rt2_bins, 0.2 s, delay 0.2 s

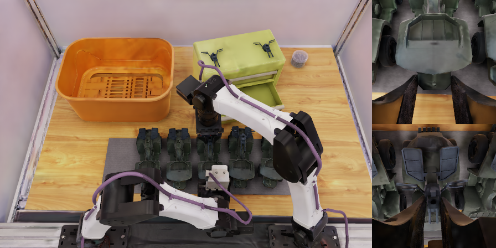R 278 -38 109, 19 -6 -98, 1 -100 7, 17. L 148 -42 42, 91 2 -42, 2 -100 -1, 42. Camera -183 21 969, 51 2 -86, 1 -100 -1

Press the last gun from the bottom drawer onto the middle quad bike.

0 128 127 127 129 129 128 99 128 128 128 128 128 128 168
